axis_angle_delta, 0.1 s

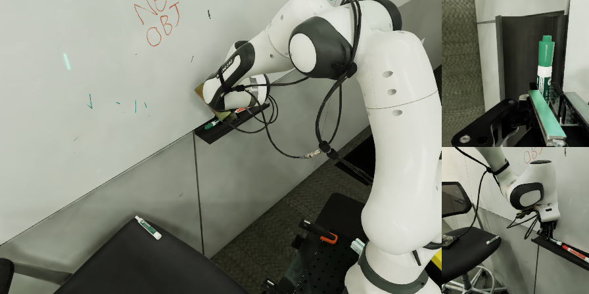R 646 -260 52, 32 -6 -95, 93 -20 32, 16. Camera 52 539 894, 42 -58 -70, -81 -59 0

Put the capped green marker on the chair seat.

position: -3.9 5.2 6.3; rotation: -0.23 0.30 0.93 9.4; gripper: 0.0
